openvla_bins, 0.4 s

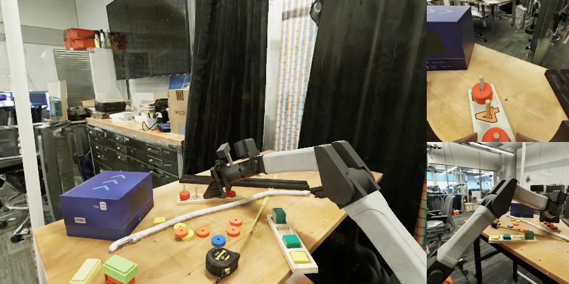R -16 181 824, -90 31 29, 22 -24 94, 52. Camera 393, -2 -97 -23

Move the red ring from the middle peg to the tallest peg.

128 128 128 128 128 128 179
